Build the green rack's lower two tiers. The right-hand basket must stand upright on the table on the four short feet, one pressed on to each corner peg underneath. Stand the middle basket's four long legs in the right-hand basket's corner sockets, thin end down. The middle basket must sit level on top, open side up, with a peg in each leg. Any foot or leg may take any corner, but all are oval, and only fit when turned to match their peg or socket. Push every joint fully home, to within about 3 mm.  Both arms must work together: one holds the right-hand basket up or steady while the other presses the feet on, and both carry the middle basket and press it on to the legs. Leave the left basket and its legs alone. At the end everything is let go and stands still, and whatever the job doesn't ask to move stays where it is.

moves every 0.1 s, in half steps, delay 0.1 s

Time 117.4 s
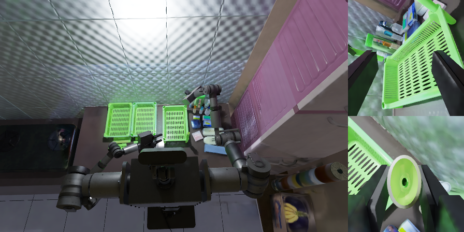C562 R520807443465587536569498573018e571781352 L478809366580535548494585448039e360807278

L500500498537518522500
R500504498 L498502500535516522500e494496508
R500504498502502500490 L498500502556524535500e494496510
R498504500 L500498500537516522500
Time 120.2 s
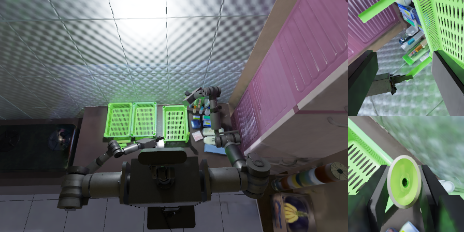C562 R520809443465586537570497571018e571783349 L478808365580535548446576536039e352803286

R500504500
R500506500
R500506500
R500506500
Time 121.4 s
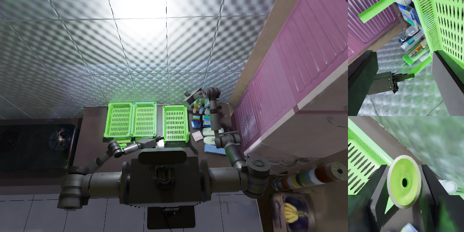C562 R520812443465586538570497571018e571784349 L478808365580535548446576536039e352803286

hold
R498502500
R496504500
R500506500
R502508500
R502508498
R502506498
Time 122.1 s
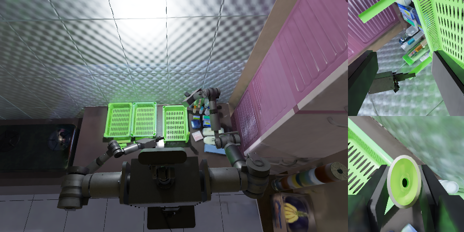C562 R520813443465586538570497571018e571784348 L478808365580535548446576536039e352803286

R502506498
R500506498
R500506498
R502506498
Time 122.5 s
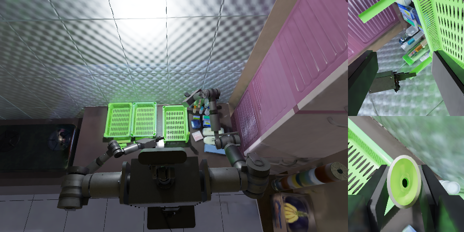C562 R520813443465586538570497571018e571785348 L478808365580535548446576536039e352803286

R502506498
R502504498
R502506496
R500502498
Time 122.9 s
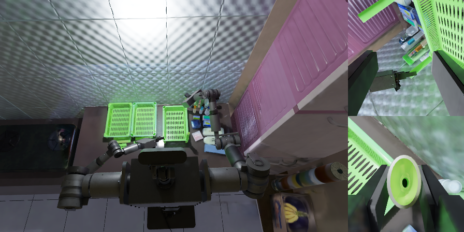C562 R520814443465586538570497571018e571785347 L478808365580535548446576536039e352803286

R498498502
R498496502
R500496502
hold
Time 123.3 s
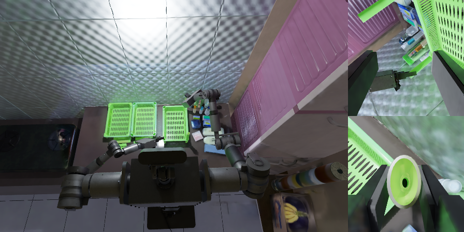C562 R520814443465586538570497571018e572785347 L478808365580535548446576536039e352803286

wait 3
R500500500500500498525
R498500500500500500525
R498498502500500500514
R502500500
hold
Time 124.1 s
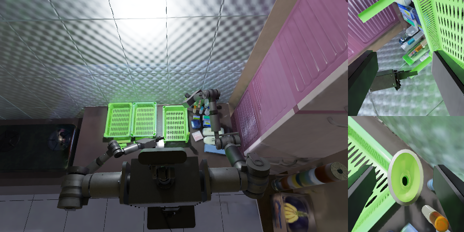C562 R520815442466586538570497571042e571785348 L478808365580535548446576536039e352803286

hold
R500480500
R500460500
R498440504
R498430504
R500440504
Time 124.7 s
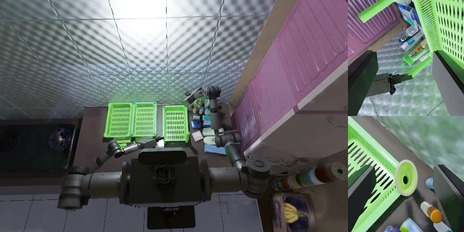C562 R520807442466587537570497571042e571782350 L478808365580535548446576536039e352803286

R500456504
R500478502
R500492502
hold
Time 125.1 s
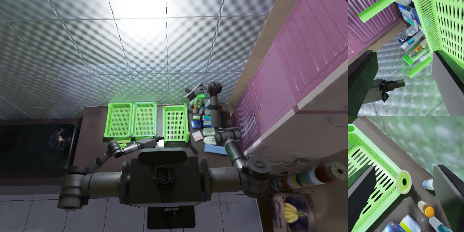C562 R520799442466586537570497571042e570779353 L478808365580535548446576536039e352803286

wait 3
L498504500502502502500e500500502
L496512502504504508500e498498508
L492522504505508514500e495496516
L490532503509512520500e493492522
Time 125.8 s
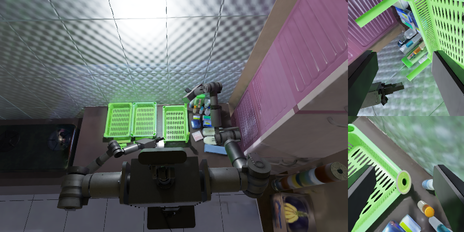C562 R520799442466586537570497571042e570779353 L478811365580537547444573538039e352803287

L484540507513516527500e491490530
L480544507514520531500e486486533
L474548509516524533500e486484537
L467550510518528535500e484482539
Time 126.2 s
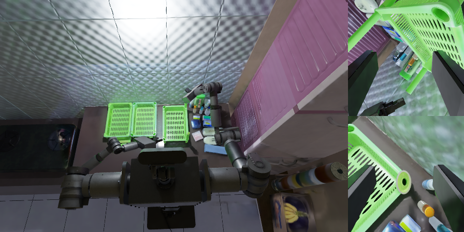C562 R520799442466586537570497571042e570779353 L474820366577550541436555553039e350801293

L459552512516530535500e482478541
L453548512516532535500e482476543
L449544513516534535500e484474543
L447538511514536535500e484474543
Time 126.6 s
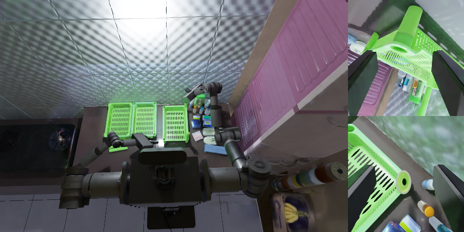C562 R520799442466586537570497571042e570779353 L465831367570565529441530575039e347796301

L445532511514536531500e484472543
L445524511513536527500e482472539
L443522509511536527500e486472535
L447514509509532522500e488474533
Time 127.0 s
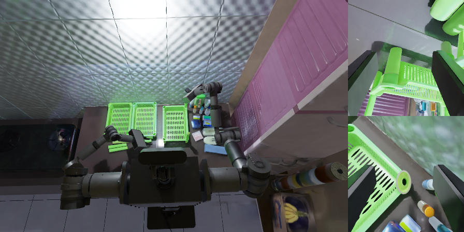C562 R520799442466586537570497571042e570779353 L454839368560578518461510591039e344791310

L451508510507528518500e489476529
L458506508505526514500e491478526
L466502506503522512500e493482520
L476500505502514508500e495486516
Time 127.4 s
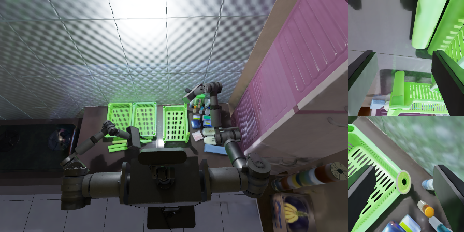C562 R520799442466586537570497571042e570779353 L444841369552585509481501598039e341786315

L488500505502508504500e496492508
L494500504e498496504
hold
hold
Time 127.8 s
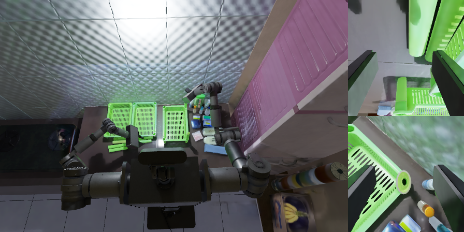C562 R520799442466586537570497571042e570779353 L442841370550586507487500599039e341785317

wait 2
L506510502500500500494
L512520505500498500494
L514522505
L516522505
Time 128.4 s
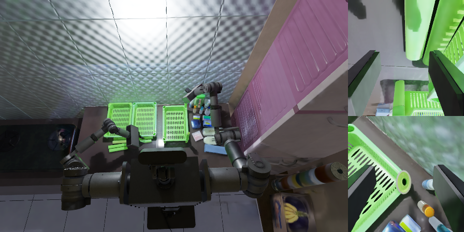C562 R520799442466586537570497571042e570779353 L442843371550586507486500599034e342785317

L518524505
L510514502
L506512500
L506518500
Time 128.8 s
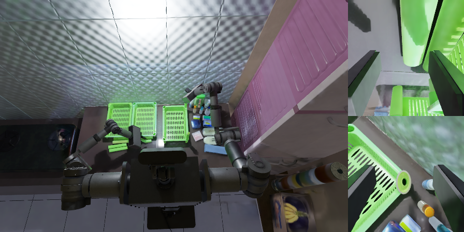C562 R520799442466586537570497571042e570779353 L445847372550586507486500599034e345787318

L506516500
L502514498
L500510492
L501506484
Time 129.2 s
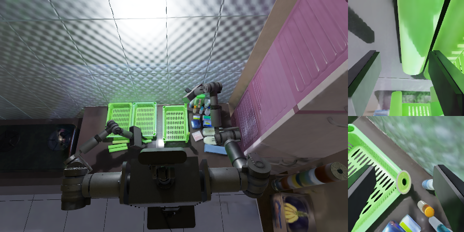C562 R520799442466586537570497571042e570779353 L446850372550586507486500599034e346788317

L501502488
L501502488
L501502486
L503502486
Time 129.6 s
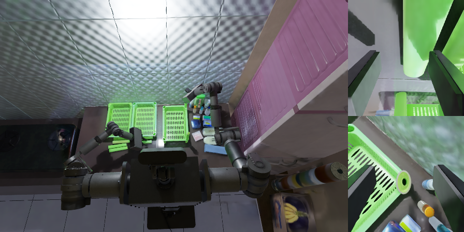C562 R520799442466586537570497571042e570779353 L446850370550586508486499599034e345789316

L500490494
L500478500
L496474510
L491474516
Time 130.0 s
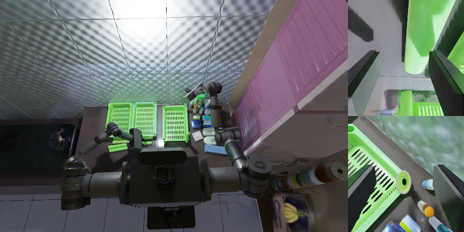C562 R520799442466586537570497571042e570779353 L446849368550586507486500599034e345789315

L493486512
L498496504
hold
hold
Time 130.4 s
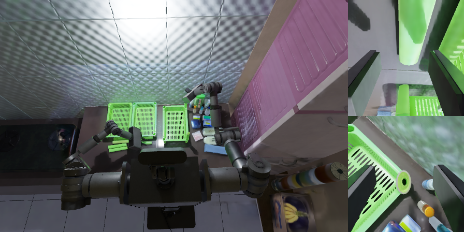C562 R520799442466586537570497571042e570779353 L445846369550586507486500599034e344787317

hold
L506508504500506500500
L514514509500514500500
L508520506500508500500
L504520502
L500522498
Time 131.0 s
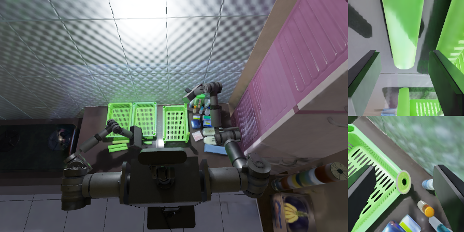C562 R520799442466586537570497571042e570779353 L446849371550586505491500600034e346787319

L500522498
L500518498
L500514498
L500508498
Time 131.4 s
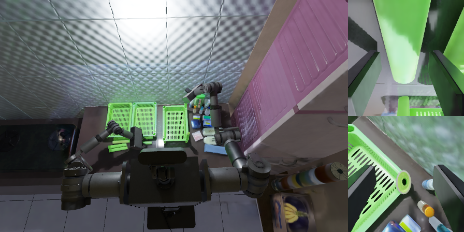C562 R520799442466586537570497571042e570779353 L446853371550586504491500600034e346788318

L502504498
L500502500500500500487
L500500500500500500487
hold
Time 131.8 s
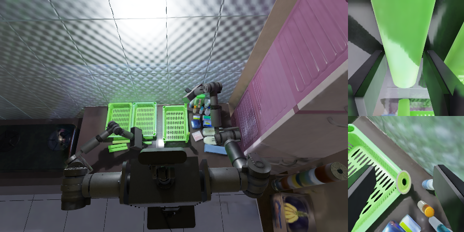C562 R520799442466586537570497571042e570779353 L446853371550586504491500600025e347789317

hold
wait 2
L500488500
L500476500
L500450502
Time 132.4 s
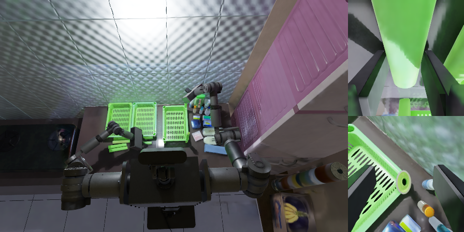C562 R520799442466586537570497571042e570779353 L447852370550586504491500600023e346788318

L500430502
L500414504
L500408504
L502444506492484500500
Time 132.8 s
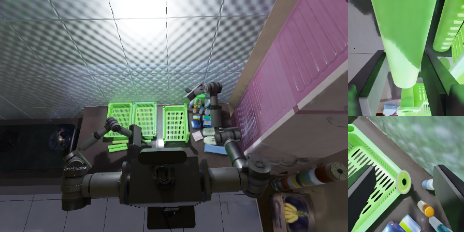C562 R520799442466586537570497571042e570779353 L447838369550586503492501600023e345785321

L502484506482466499500
L500500502468444496500
L502500498458426496500
L502500498456422496500
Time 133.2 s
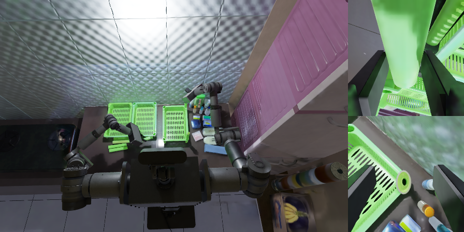C562 R520799442466586537570497571042e570779353 L446833370550587504458520589023e346785322

L504498498456424494500
L504498500456424494500
L504500500456422496500
L504500498456422496500
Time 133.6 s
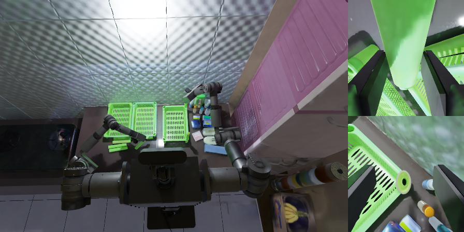C562 R520799442466586537570497571042e570779353 L446833370550587504419545537023e352791318

L506498498456422494500
L506498498454424494500
L506498498454424496500
L504498500456422496500
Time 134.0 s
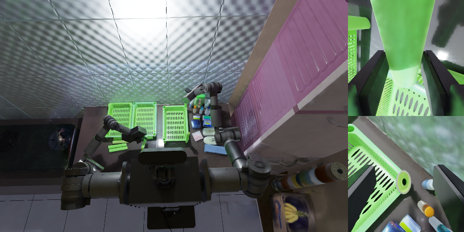C562 R520799442466586537570497571042e570779353 L446833370549587504418548468023e360797314

L506498500456422494500
L506500498466440496500e531516488
L506498500476458497500e520510493
L502498500488480497500
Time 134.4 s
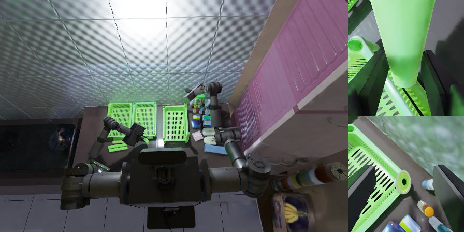C562 R520799442466586537570497571042e570779353 L447833370549587504449533420023e367801310

hold
hold
hold
L510498499498496496500e498500498
L534492492493488486500e492502492
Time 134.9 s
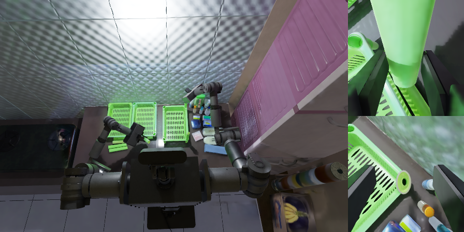C562 R520799442466586537570497571042e570779353 L447832370550586504455530416023e368802309

L563484481483480471500e487504483
L579474474476472461500e481504475
L584466470468466458500e479504471
L578460472462466458500e479504471
